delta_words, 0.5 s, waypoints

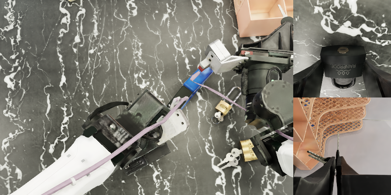R 267 584 283, 11 2 99, -1 -100 2, 4. L -33 733 66, 20 97 11, 49 0 -87, 55. Camera 750, 1 97 24, 100 -1 0

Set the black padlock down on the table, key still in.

R close 4 L left 11 up 66 away 14 tipnear 1 cw 7 tipleft 1 close 41
